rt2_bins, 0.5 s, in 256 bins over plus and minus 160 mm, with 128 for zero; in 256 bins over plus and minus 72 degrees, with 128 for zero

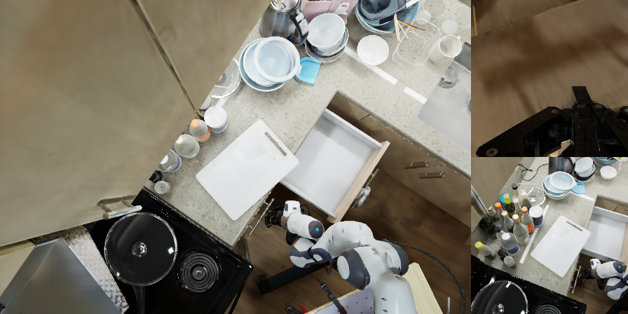R 518 103 -227, 32 39 -86, -30 91 30, 0. Camera 702 173 1436, 7 -3 -100, -44 -90 0

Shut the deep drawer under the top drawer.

0 146 138 128 128 128 128 254
